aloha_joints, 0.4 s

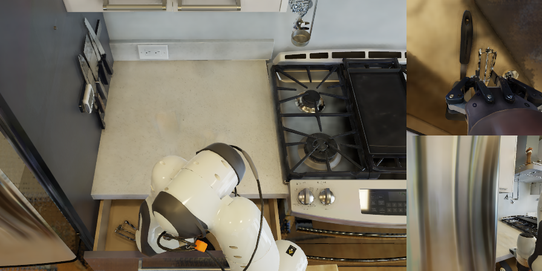R joints 49 24 -3 -154 30 180 -29, 291 239 -147, 1 0 -100, -70 71 -1, 41. Camera -224 158 1245, 56 -2 -83, -4 -100 0
[0.862, 0.424, -0.051, -2.692, 0.532, 3.143, -0.500, 0.47]

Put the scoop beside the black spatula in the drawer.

[0.806, 0.479, -0.007, -2.661, 0.535, 3.164, -0.508, 0.02]
